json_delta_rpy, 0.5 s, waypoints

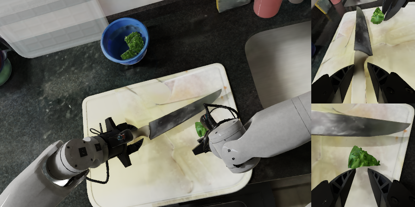R 272 -74 23, 32 11 -94, 34 -94 0, 31. L 320 147 56, 32 -51 -80, -94 -24 -23, 38. Camera 97 -14 870, 36 10 -93, -16 -97 -17

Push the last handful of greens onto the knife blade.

{"right": {"position": {"x": 20.3, "y": 5.0, "z": -0.7}, "grip": 0.18}, "left": {"position": {"x": -0.2, "y": -1.3, "z": -31.7}, "rotation": {"roll": -0.2, "pitch": 0.3, "yaw": 0.0}, "grip": 0.00}}
